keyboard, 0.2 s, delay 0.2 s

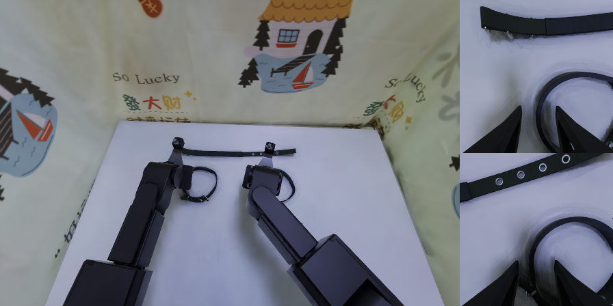R 95 604 244, 10 93 35, 97 0 -26, 41. L -154 597 258, 5 92 38, 99 0 -14, 38. Base. Camera 630, -1 87 50, 100 1 0

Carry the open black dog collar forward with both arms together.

R> d13 r11 w13 k1 q13 l3 L> d1 r19 w17 e10 j3
